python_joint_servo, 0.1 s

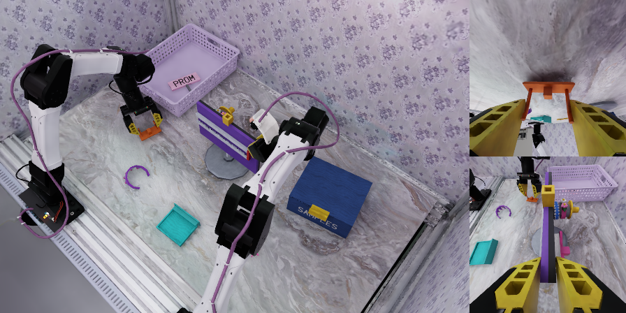R joints 11 129 122 -71 -51 -74, 443 -89 177, -1 78 -62, 100 0 -1, 18. L joints 5 114 80 -64 25 -59, 339 273 44, -8 -43 -90, 93 -36 9, 58. Camera -68 -481 1057, 42 38 -82, 67 -74 -1
right.servo_j([0.190, 2.245, 2.138, -1.240, -0.884, -1.287])
right.gripper.move(0.018)
left.servo_j([0.093, 1.996, 1.401, -1.121, 0.439, -1.028])
left.gripper.move(0.058)

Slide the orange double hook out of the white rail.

left.servo_j([0.090, 2.047, 1.396, -1.184, 0.460, -1.054])
left.gripper.move(0.053)
